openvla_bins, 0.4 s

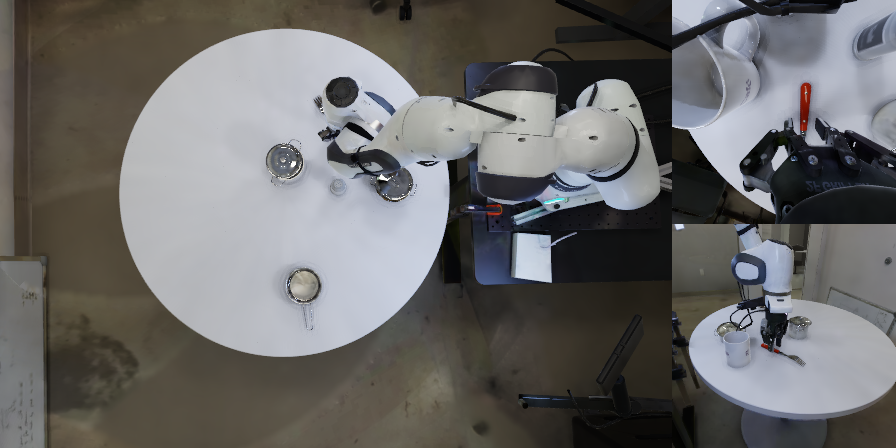R 16 -252 1425, 1 7 100, -84 54 -3, 44. Camera 1430, 0 -7 -100

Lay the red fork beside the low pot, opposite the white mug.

128 128 131 128 128 128 125
